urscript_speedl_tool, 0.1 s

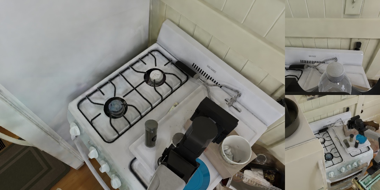R 228 609 247, 66 24 71, 73 0 -68, 52. Camera 815, 0 88 47, 100 -1 0

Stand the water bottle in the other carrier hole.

speedl(in_tool([-0.027, -0.002, 0.008, 0.00, 0.00, 0.00]), a=5)
rq_move(217)
